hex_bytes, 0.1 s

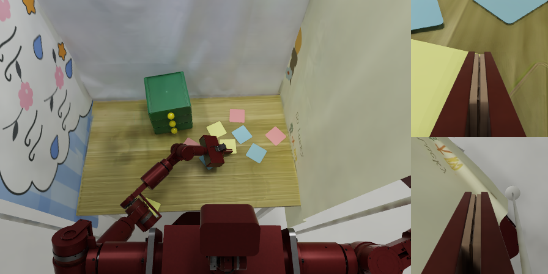R 537 823 264, -1 96 29, 73 21 -66, 0. L 131 1287 479, 83 53 18, 25 -7 -96, 0. Camera 1313, 1 92 40, 100 -1 0

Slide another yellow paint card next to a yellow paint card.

800800800800800800FFF80B76F82585E7FF7EFFFF
